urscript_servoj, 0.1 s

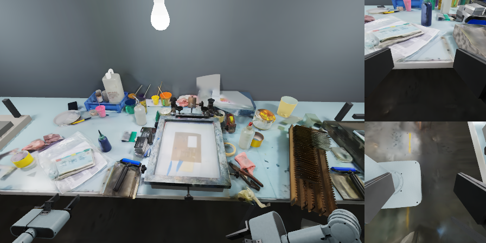R joints 113 -69 -97 -115 60 100 -58, 317 -166 182, 5 61 -79, 100 -7 0, 88. L joints -78 -78 90 -109 -8 14 -3, 544 509 91, 91 -6 -42, -6 -100 0, 88. Base. Head 0 40. Camera 166 -2 848, 77 0 -64, 0 -100 0
servoj([1.9809, -1.2025, -1.6890, -2.0137, 1.0487, 1.7369, -1.0049]) # right
rq_move(1) # right
servoj([-1.3680, -1.3667, 1.5770, -1.8987, -0.1396, 0.2514, -0.0436]) # left
rq_move(1) # left
set_base([0.000, 0.000, 0.0000])
set_head([0.0000, 0.6952])

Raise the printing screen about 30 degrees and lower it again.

set_base([0.010, -0.001, 0.0009])
